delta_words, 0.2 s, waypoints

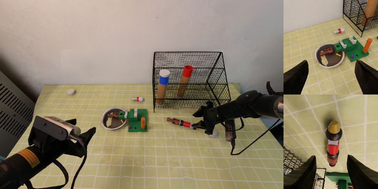R 233 479 286, -43 86 28, -32 15 -94, 46. L -194 339 184, 30 49 82, 92 6 -38, 69. Camera 548, -2 73 69, 100 2 0

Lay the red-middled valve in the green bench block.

R down 3 near 3 tipnear 1 tipleft 1 close 1 L tipaway 0 open 1
